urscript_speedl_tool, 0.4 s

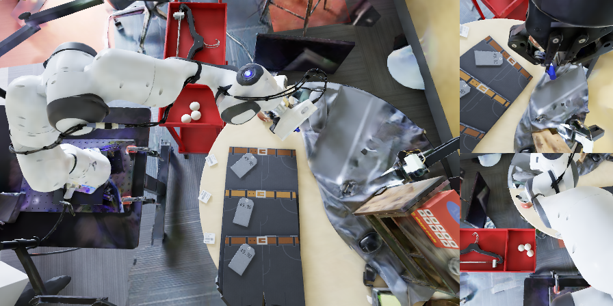R 221 942 331, 51 85 -11, 71 -35 61, 14. Camera 1197, 0 97 24, 100 0 0

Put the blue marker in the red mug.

speedl(in_tool([0.160, 0.124, -0.059, 0.00, -0.26, -0.86]), a=5)
rq_move(254)
